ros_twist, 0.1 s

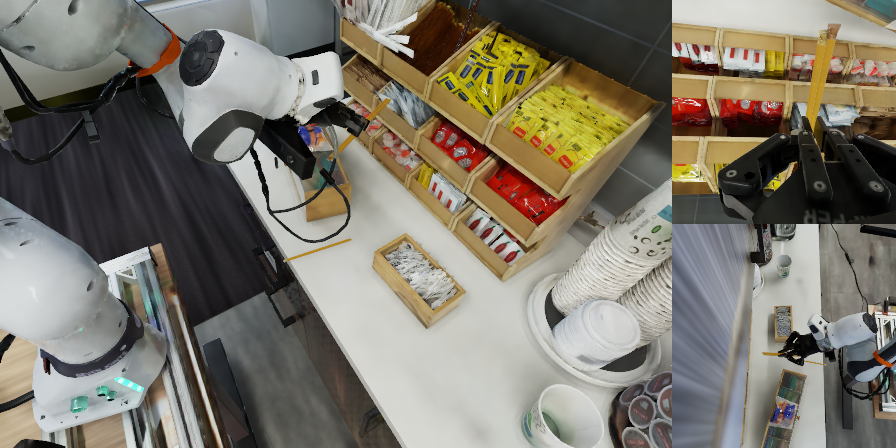R 547 109 278, 77 15 -63, -19 98 0, 11. Camera 226 -392 708, 29 55 -78, 88 -47 0

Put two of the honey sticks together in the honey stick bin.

twist: {linear: {x: 0.155, y: 0.032, z: 0.207}, angular: {x: 0.11, y: -0.42, z: 0.00}}
gripper: {position: 0.000}
